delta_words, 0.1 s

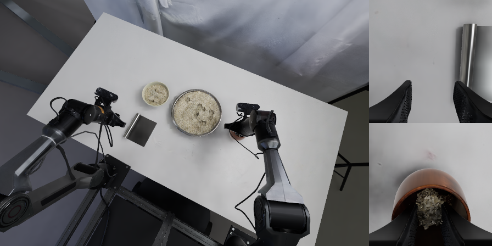R 240 718 162, 1 100 8, 99 -1 -11, 21. L -294 672 210, 2 97 24, 90 9 -43, 37. Camera 786, 0 96 26, 100 0 0

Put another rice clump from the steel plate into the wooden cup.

R right 0 open 12 L right 0 open 1
